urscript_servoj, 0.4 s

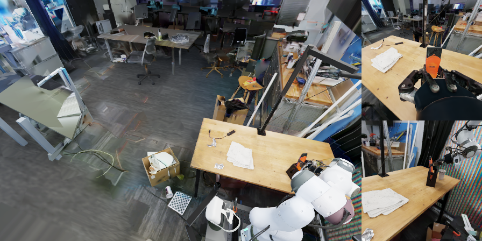R joints -4 -1 -38 -134 78 122 55, 525 -240 188, 76 43 -49, 49 -87 0, 41. Camera -365 410 1286, 66 22 -72, 32 -95 0
servoj([-0.0710, -0.0154, -0.6700, -2.3387, 1.3617, 2.1329, 0.9535])
rq_move(136)

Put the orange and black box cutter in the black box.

servoj([-0.0747, 0.0077, -0.6734, -2.3440, 1.3892, 2.1179, 0.9177])
rq_move(253)
